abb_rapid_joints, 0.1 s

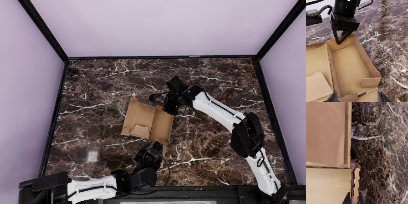R joints 44 142 121 -46 -16 -34, 405 5 41, 10 46 -88, 97 -23 -1, 8. L joints -78 96 36 27 -44 -15, 197 51 108, 81 -43 -40, -52 -84 -14, 45. Camera 40 58 908, 42 0 -91, -1 -100 -1
T_ROB_R: MoveAbsJ [44.1,142.3,120.9,-45.9,-16.4,-33.8], vmax, fine, tool0;
T_ROB_R: g_MoveTo 8.1;
T_ROB_L: MoveAbsJ [-77.7,96.0,35.9,26.6,-44.3,-15.3], vmax, fine, tool0;
T_ROB_L: g_MoveTo 45.4;

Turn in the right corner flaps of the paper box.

T_ROB_R: MoveAbsJ [44.4,142.5,120.9,-46.9,-15.3,-33.4], vmax, fine, tool0;
T_ROB_R: g_MoveTo 5.2;
T_ROB_L: MoveAbsJ [-71.3,91.0,41.8,7.9,-25.5,-3.9], vmax, fine, tool0;
T_ROB_L: g_MoveTo 46.4;
